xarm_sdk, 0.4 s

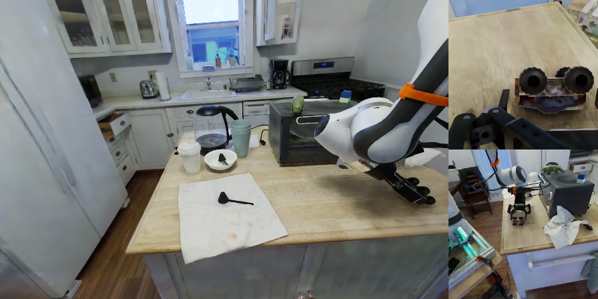R 301 -201 25, -65 -49 -58, -60 80 1, 88. Camera 316 473 417, 71 -53 -46, -63 -77 -7
arm.set_servo_cartesian([301.3, -200.8, 25.3, 179.2, -54.4, -142.2])
arm.set_gripper_position(850)

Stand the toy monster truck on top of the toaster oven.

arm.set_servo_cartesian([301.4, -206.7, 20.7, 179.3, -55.0, -142.2])
arm.set_gripper_position(435)
